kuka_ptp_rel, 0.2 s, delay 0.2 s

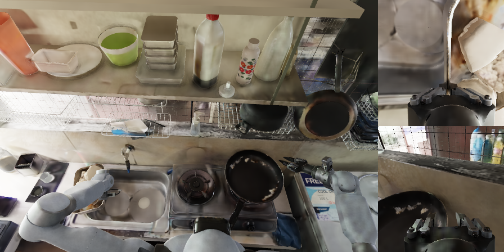R joints -91 1 63 82 70 -26 -54, 544 -454 315, 69 55 -48, 58 -81 -8, 40. L joints 87 31 -15 -101 52 -16 25, 453 597 107, 39 37 -84, -28 92 28, 7. Camera -84 54 1257, 67 2 -74, 5 -100 1

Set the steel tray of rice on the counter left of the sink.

R: GRIP(39.9)
L: PTP_REL {A1 2.60, A2 -1.09, A3 0.19, A4 6.19, A5 5.76, A6 0.40, A7 -8.12}
L: GRIP(0.0)
